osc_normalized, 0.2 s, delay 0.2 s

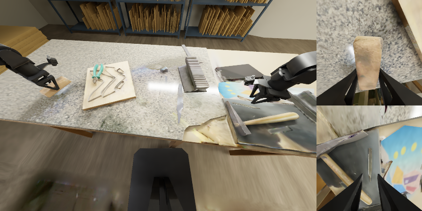R 449 -418 63, 0 -1 -100, 95 -30 0, 34. L 541 575 56, 0 0 -100, -44 -90 0, 46. Base. Camera 220 26 406, 50 0 -87, -1 -100 0

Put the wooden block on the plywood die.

[0.020, 0.039, 0.139, 0.008, -0.028, 0.048, 0.30, 0.013, -0.085, 0.108, 0.002, -0.022, 0.011, 1.00, 0.000, 0.000, 0.000]
